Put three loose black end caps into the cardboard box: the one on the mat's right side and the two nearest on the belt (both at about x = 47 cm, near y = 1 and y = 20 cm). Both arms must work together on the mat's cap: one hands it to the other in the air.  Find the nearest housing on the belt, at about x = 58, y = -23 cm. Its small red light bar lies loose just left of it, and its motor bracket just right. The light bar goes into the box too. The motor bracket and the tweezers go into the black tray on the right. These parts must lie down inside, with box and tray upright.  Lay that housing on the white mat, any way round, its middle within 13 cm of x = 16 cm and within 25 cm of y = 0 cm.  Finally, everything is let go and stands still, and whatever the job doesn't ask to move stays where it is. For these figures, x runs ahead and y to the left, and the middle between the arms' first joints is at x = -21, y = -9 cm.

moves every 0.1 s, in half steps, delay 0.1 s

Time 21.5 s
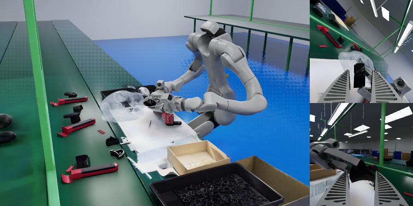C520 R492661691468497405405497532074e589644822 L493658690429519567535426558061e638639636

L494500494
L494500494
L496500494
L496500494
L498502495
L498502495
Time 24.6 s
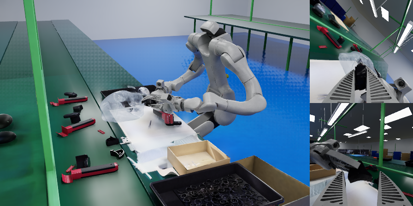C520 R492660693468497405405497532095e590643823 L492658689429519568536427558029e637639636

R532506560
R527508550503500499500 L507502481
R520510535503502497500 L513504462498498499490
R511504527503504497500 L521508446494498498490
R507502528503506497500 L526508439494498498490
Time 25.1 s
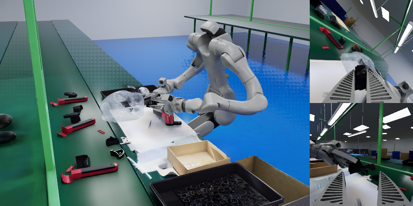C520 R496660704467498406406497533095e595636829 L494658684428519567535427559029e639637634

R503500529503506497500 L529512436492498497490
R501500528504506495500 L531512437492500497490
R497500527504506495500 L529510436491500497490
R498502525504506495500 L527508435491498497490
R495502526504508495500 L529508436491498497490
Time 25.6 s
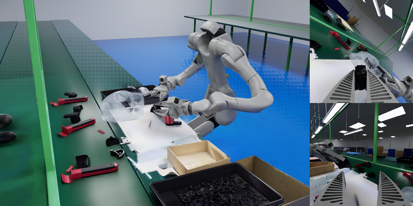C520 R494659711461501408408498539095e599631832 L500660668428525564533431564029e643630630

R495502526504508495500 L529510436491498497490
R493502525504508495500 L529510436489498496490
R491502524506508496500 L527506435489498496490
R491500524506508496500 L527506435491498497490
R491500524504508495500 L527506435491498497490
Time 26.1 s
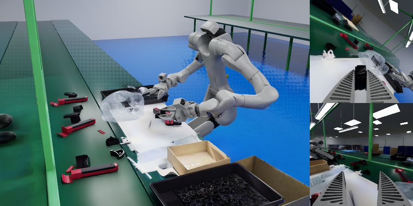C520 R491658717455506411411498545095e602627834 L507662651427533560530436571029e648622627

R491500524504508495500 L527506435488496498490
R491502526504508495500 L527504435488496498490
R491502524504508495500 L529504436488498498490
R491502524504508495500 L527504435488498498490
R491500524504508495500 L527502435488498498490
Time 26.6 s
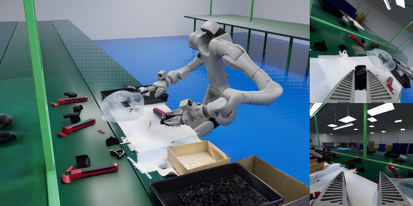C520 R488657724449510414414499551095e605623835 L513663634426540554526443578029e651615625

R492500527504508495500 L527502435488496498490
R492500527504508495500e523484495 L529504436486496497490
R492502527504508495500e524486494 L528504438487496495490
R491500526504508495500 L528504438487498495490
R493500525506508496500 L529504436487498495490
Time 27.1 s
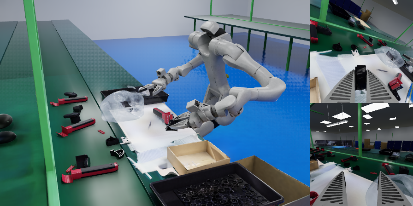C520 R485656730444514419418500557095e609619835 L520663618426548547522452585029e653608624

R493500525506510496500 L529504436487496495490
R492502527504510495500 L529504436485496495490
R492502527504508495500 L529506436485496495490
R494502528504508495500 L529508436485496495490e505460491
R494500528504508495500 L529508436483496494490e503456491
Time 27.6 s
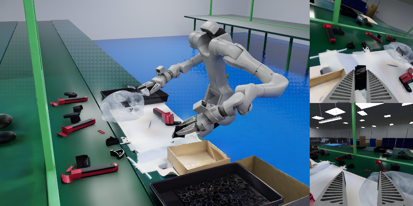C520 R482655736438518424422500563095e612615835 L527665601427557537517462591029e654602622

R494500528504508495500 L530514439484498492490
R494502528504508495500 L528518438484498490490
R494502528504508495500 L527514437484496490490
R494502528504508495500 L527516437484496492490
R494502528506508496500 L526522439484498492490
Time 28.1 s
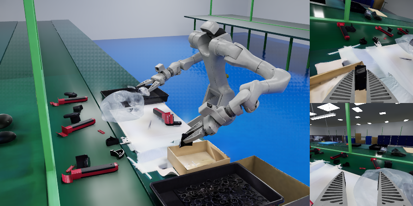C520 R479654743434522429427500568095e615612835 L534668584430566526511474596029e654595620

R494500528506508496500 L523528440484498492490e494474492
R494500528504510495500 L523532442484498492490e493474491
R498504518502506494500 L516522467489498494490
R498504516503504497500 L511524474493498495490
R497502516503504497500 L510528472491500495490
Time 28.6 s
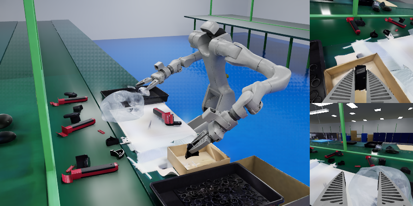C520 R477653749430526434431500573095e617609835 L539675572434573516508485599029e653591619

R496502518503506497500 L510528467491500495490
R500502511 L502514482
R501504509 L500514487496500499490
R499504510501502498500 L502516488
R499504510 L503516486496500499490
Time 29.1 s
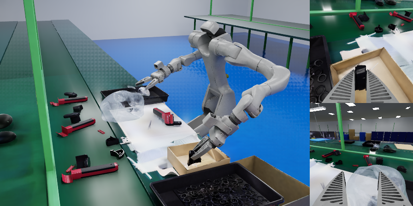C520 R476653751428528436433500574095e618608835 L541680567436576513507489599029e651591618

R500504511503502497500 L500512487
R501504509 L499510491496500501490
R502504505 L499508491
R500504506501502498500 L499508496e497492497
R500504506 L500508494498500499490e495492496
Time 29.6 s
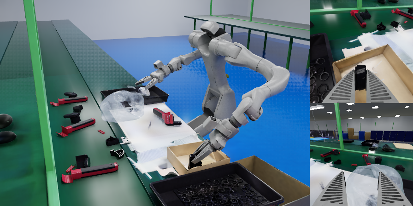C520 R476653753428529437434500575095e618607835 L541684564436576511506491599029e650592617

R500502506 L501510496
R501502504 L501508496
R503504503
R504504501
R504504501
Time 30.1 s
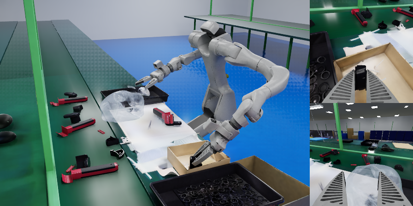C520 R475653754427529438435500576095e618607835 L542686563437577510506492599029e649591616

hold
hold
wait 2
L499500502498500499514
L499500502498500499513
L502500501501500498512
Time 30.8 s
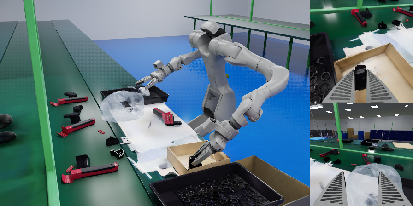C520 R476653754428530438435500576095e618607835 L541685563437577510507493600034e649591616

L504500499
L502500501
hold
hold
L482478504497496508500
L463454508495492515500
